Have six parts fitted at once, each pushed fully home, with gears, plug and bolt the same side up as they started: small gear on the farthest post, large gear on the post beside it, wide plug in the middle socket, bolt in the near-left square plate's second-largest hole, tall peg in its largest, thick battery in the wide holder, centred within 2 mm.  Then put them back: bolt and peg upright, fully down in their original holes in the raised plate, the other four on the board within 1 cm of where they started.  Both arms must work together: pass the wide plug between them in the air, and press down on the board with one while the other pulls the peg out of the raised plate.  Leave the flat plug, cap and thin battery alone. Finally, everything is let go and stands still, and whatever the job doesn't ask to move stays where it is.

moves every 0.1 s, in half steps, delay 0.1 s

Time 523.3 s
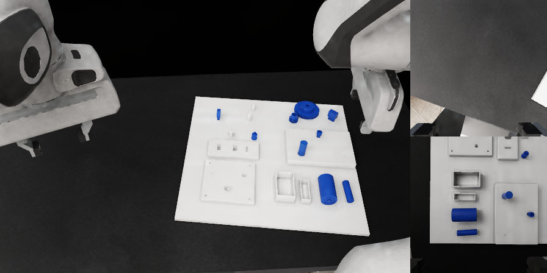C546 R569626386500600501508499600075e559510288 L443617358501600500591499541058e437513251

R498504498
hold
hold
hold
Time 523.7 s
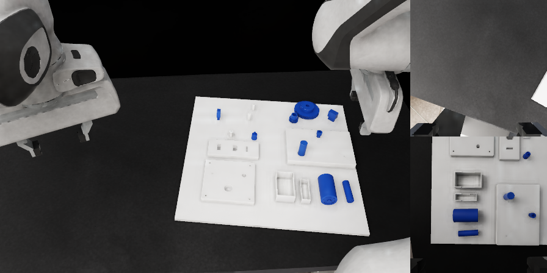C546 R568626386500600500508500600075e559510287 L443617358501600500591499541058e437513251

hold
hold
hold
hold
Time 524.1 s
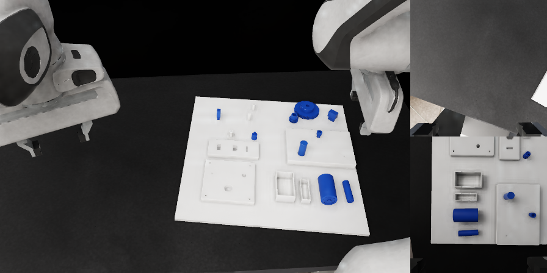C546 R568626386500600500508500600075e559510287 L443617358501600500591499541058e437513251

hold
hold
hold
hold
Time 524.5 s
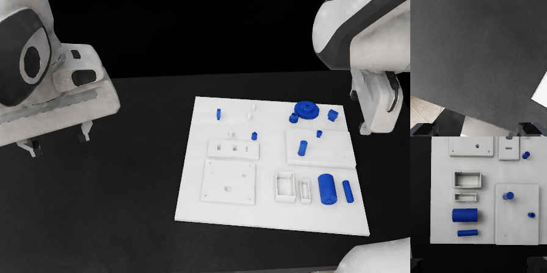C546 R568626386500600501508499600075e559510287 L443617358501600500591499541058e437513251

hold
hold
hold
hold
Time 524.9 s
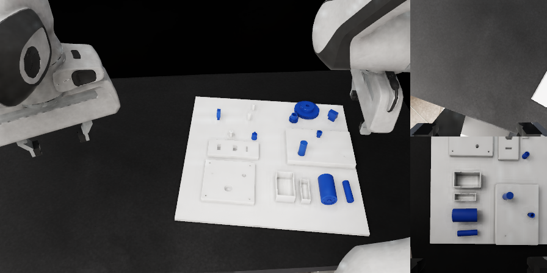C546 R568626386500600501508499600075e559510287 L443617358501600500591499541058e437513251

done
